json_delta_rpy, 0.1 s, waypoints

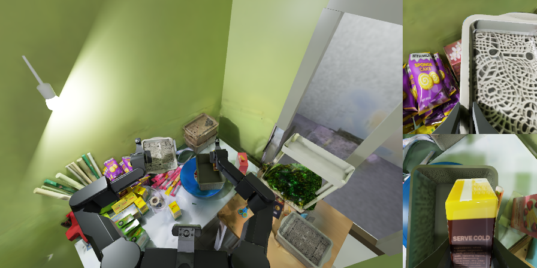R 626 -132 279, 47 6 -88, 12 -99 0, 36. L 542 289 395, 67 18 -72, 26 -97 0, 12. Camera -108 -43 1290, 68 1 -73, 3 -100 1

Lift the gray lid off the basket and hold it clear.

{"right": {"position": {"x": -0.2, "y": 3.7, "z": -4.4}, "rotation": {"roll": -0.2, "pitch": 0.7, "yaw": -0.1}, "grip": 0.00}, "left": {"position": {"x": 0.0, "y": 2.4, "z": 6.2}, "rotation": {"roll": 0.0, "pitch": -0.7, "yaw": -0.1}, "grip": 0.00}}
